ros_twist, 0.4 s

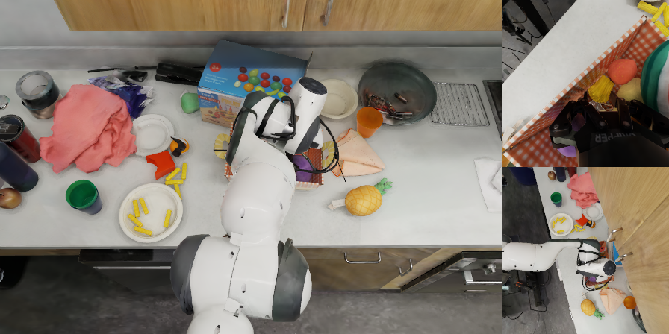R 674 -89 31, -18 25 -95, 71 70 5, 57. Camera 157 -56 1073, 46 2 -89, 4 -100 0

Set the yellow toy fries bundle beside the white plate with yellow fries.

twist: {linear: {x: 0.001, y: 0.001, z: 0.001}, angular: {x: 0.00, y: -0.01, z: 0.00}}
gripper: {position: 0.011}
